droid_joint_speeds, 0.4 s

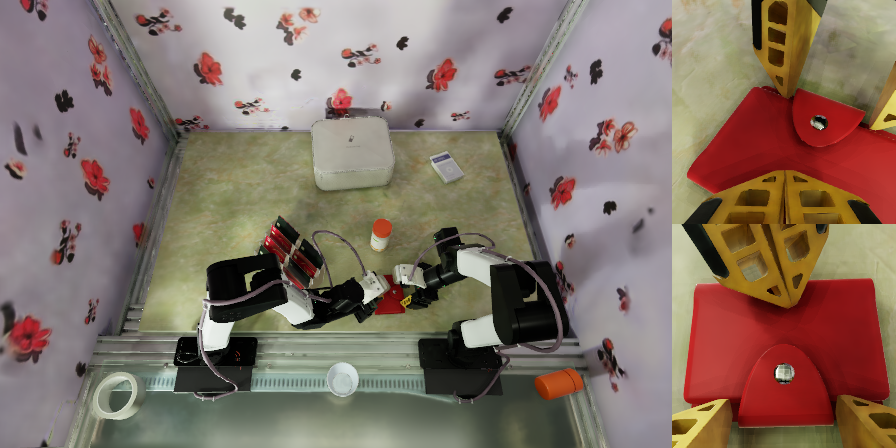R joints 8 81 26 -34 -40 -86, 160 -177 21, -6 63 -77, 100 7 -2, 52. L joints -75 112 36 44 -12 -6, 155 -109 24, 43 -74 -52, -87 -49 -1, 0. Camera -182 1 977, 50 1 -87, 1 -100 0

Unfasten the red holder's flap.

[0.00, 0.00, -0.01, 0.02, 0.00, 0.00, 0.73, 0.00, -0.01, 0.01, -0.04, -0.01, -0.01, 1.00]
